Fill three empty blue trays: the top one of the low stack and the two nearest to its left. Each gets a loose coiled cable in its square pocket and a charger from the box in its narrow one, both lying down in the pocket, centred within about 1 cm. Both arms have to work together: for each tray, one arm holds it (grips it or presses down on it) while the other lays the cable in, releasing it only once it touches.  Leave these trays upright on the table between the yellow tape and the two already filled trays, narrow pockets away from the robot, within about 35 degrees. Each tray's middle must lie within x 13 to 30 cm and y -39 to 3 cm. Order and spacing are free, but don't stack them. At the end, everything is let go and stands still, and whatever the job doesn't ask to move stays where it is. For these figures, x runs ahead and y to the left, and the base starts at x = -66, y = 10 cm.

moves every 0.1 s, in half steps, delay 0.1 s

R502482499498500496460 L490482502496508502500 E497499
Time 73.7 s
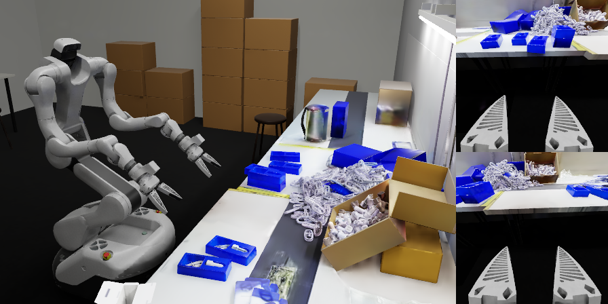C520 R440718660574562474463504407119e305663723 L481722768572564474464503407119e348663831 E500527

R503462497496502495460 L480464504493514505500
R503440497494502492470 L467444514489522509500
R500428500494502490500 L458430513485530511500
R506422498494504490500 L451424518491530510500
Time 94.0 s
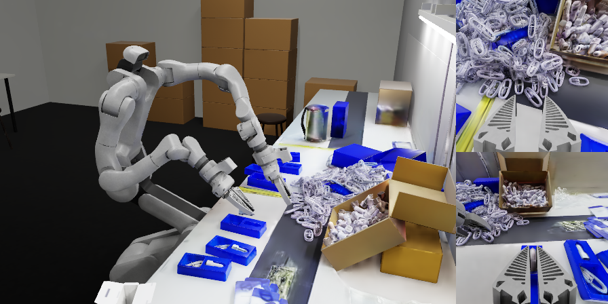C520 R522693598571562466456501410016e389666630 L566698639548587495491499400067e495576708 E500527

R493514507e503494546 L547506542502488498490
R491510506 L525504522500494498490
R492508501 L509506513502498500490
R492506500 L505504507502500500491
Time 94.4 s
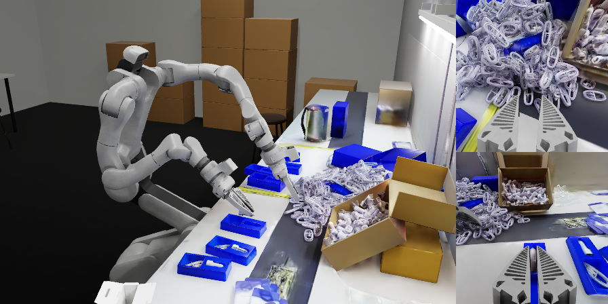C520 R522694599571562467456502410016e389666636 L572698643550587497496499400048e496577709 E500527

R492506500 L503502506502500500495
R494506499 L501502506
R496504499 L501502506
hold
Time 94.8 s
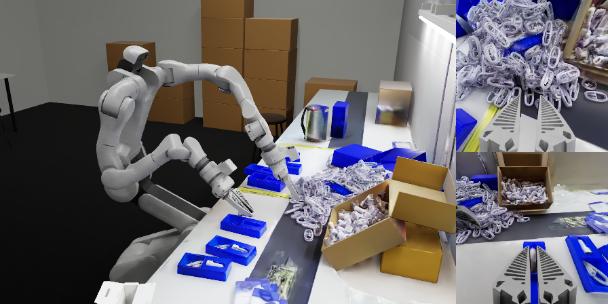C520 R522694600570563467456502410016e389666636 L572699644550587498496500400045e496578709 E500527

hold
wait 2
R509506494500504500500 L511512504500498500495
R518510486500506500500 L522524506500498500495
R528512485500508500500 L522536506498498500493
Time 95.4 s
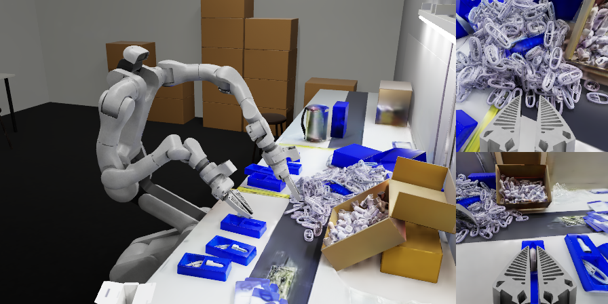C520 R521697598568564465454501411016e390665637 L575700645550587499497500400040e495579708 E500527

R536506485500508498500e536498530 L519540505
R534504487500506498500e533496532 L511532504
R532508498502504498500 L502524500
R522508498 L500520498
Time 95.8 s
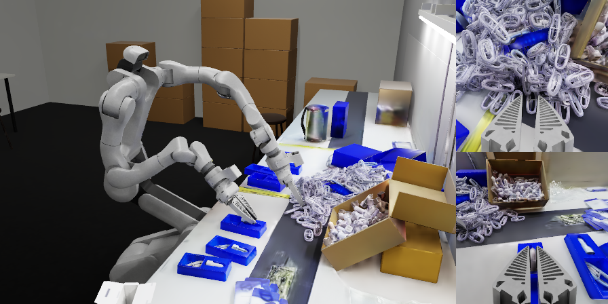C520 R525701594566564461450500414016e394665640 L578706646550587498498499400036e495584706 E500527

R516504501 L500518498
R511504504e502498512 L500516498
R509504502e503496516 L500514498
R508502509 L498510500
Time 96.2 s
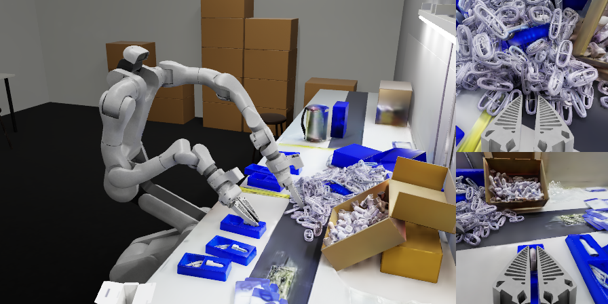C520 R528701594567563461449500414016e395665641 L578709646550587498498499400036e494586705 E500527

R503502506 L498506500
R501502506502500500514 L500502498500500500495
R501502504502500500513 L502502498500500500495
R503500504500500500509 L500502500500500500490
